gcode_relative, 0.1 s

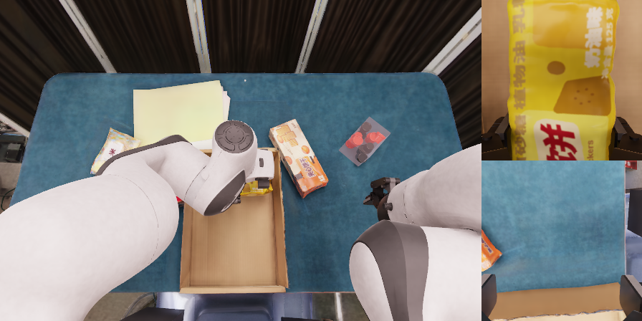R 330 -253 311, -2 -1 -100, -100 0 2, 85. L 451 16 77, -1 0 -100, -100 -9 1, 55. Camera 248 -4 876, 33 1 -94, 7 -100 1

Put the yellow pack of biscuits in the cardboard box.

T2 G91 G1 X0.0 Y-0.1 Z-5.1 A0.0 B0.0 C0.0 S54.0
